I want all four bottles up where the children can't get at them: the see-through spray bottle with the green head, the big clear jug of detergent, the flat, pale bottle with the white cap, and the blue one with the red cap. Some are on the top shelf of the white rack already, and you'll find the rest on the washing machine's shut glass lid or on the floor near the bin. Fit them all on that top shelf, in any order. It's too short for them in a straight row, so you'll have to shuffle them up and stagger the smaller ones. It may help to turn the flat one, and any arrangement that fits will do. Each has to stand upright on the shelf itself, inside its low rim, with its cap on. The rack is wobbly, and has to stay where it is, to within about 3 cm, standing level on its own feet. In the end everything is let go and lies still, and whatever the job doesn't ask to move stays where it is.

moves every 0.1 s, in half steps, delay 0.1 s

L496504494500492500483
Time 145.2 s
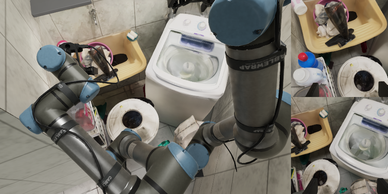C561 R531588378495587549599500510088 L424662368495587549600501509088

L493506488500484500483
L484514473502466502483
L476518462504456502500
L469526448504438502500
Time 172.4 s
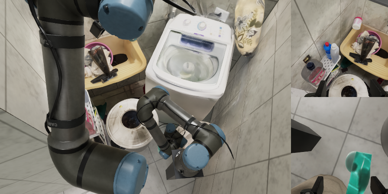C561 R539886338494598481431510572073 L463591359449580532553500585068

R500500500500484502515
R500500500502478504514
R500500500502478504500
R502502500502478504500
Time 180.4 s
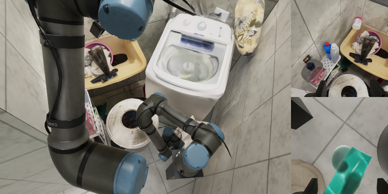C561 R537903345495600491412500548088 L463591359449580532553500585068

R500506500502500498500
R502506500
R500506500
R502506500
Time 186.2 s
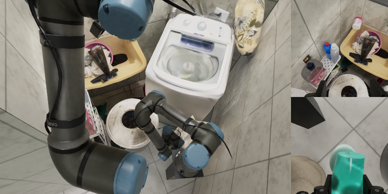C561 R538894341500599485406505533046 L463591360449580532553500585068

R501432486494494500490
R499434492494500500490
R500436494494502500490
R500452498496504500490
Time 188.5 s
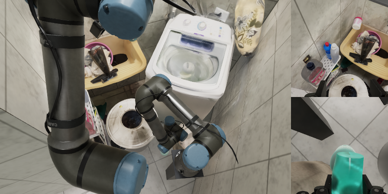C561 R539859341500597476409510540046 L463591359449580532553500585068

R496390532498514498490
R498386534500518496490
R498378536502524494490
R498374538504528494490
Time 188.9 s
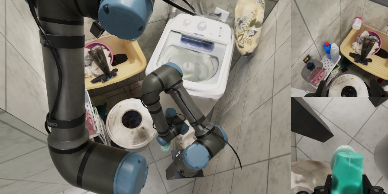C561 R539836347499597474414512550046 L463591359449580532553500585068

R497364540506530492490
R498358538508530493490
R496350538510532493490
R492346538510534493490
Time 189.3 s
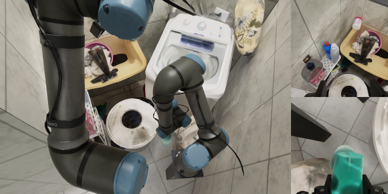C561 R538811354499598479426513565046 L463591359449580532553500585068

R484344539511540491490
R478344539511544489490
R465346540511552489490
R459348540511556491490
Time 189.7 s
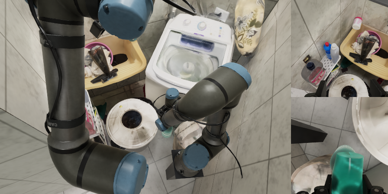C561 R535783361501599485447513584046 L463591359449580532553500585068

R448352537509564491490
R442354534508566493490
R430358532506570492490
R424360531506570494490
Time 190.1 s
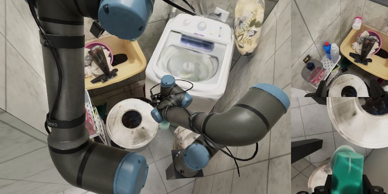C561 R525757367501600490485510598046 L463591359449580532553500585068

R412366527506572494490
R406370524506572494490
R397376520506572496490
R392380521506572496490
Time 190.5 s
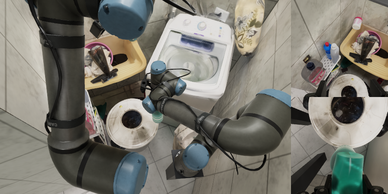C561 R508733371501600493530506595046 L463591359449580532553500585068

R387386519506574498490
R381392519506576498490
R377400516506578500490
R373404516508578501490
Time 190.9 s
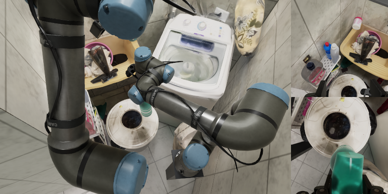C561 R487713375499600498571502571046 L463591359449580532553500585068

R369412516508578501490
R363416515510580501490
R357426511508580502490
R353432507508578502490
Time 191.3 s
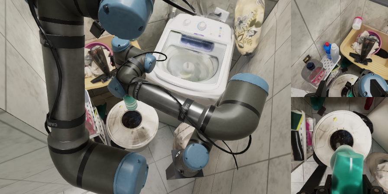C561 R463697377498600504596501528046 L463591359449580532553500585068

R350448499506572504490
R346458492506570504490
R353474485504560504490
R359482481502554502490
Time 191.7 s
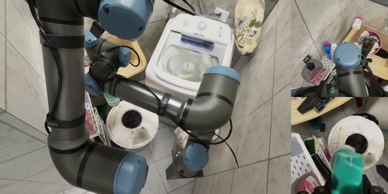C561 R440689377498600508599503489046 L463591359449580532553500585068

R379494478500540502490
R391498479498536502490
R415502483498526502490
R425502483498522502490
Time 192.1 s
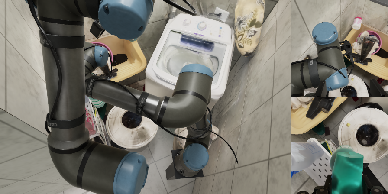C561 R416687373498600508592504462046 L463591359449580532553500585068

R449504487500514500490
R463502490500510500490
R482502497
R490502499
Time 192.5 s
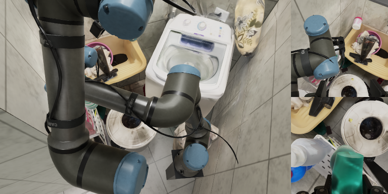C561 R409687371499600508589505456046 L463591359449580532553500585068

R498504500
hold
hold
hold
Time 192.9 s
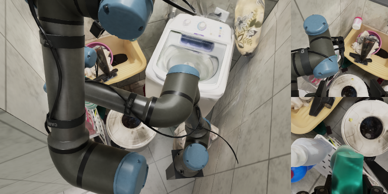C561 R409687371499600508589505455046 L463591359449580532553500585068

hold
R486500495
R477500491
R457502485502500502490
R449504483
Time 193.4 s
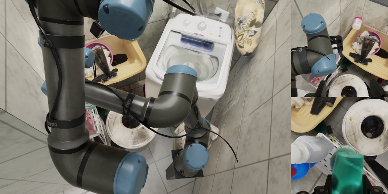C561 R405687370499600508589505455046 L463591359449580532553500585068

R445506484
R449506487
R464520492
R472530494
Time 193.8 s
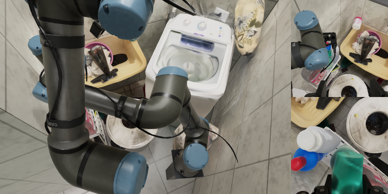C561 R396689367498600508589506455046 L463591359449580532553500585068

R490542497
R496544500
R502544500
R500532500
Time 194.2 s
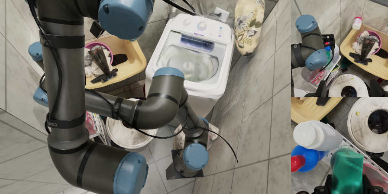C561 R394697367498600508589506455046 L463591359449580532553500585068

R502524500
R502518500
R502508500
R502504500
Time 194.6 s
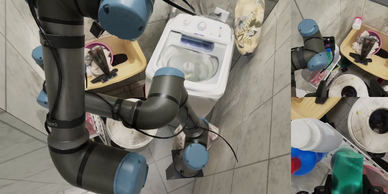C561 R394700367497600509589506455046 L463591359449580532553500585068

R502504500
R502504500
R502504500
R502504500
R502504500
R502504500
R502502500500500500521
R502502500500500500521
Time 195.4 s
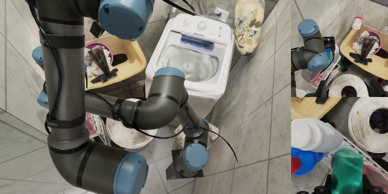C561 R394700367497600509589506455046 L463591359449580532553500585068

R502502500500500500521
R502500500500500500514
R502482498
R502466496
